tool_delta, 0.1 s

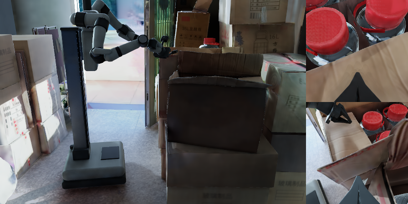R 86 335 1803, 34 53 77, 91 2 -42, 0. L 177 475 2093, 67 66 -32, -43 0 -90, 0. Base. Camera 1370, 0 34 94, 100 0 0

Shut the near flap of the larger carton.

R500500500 L502497504503499498500
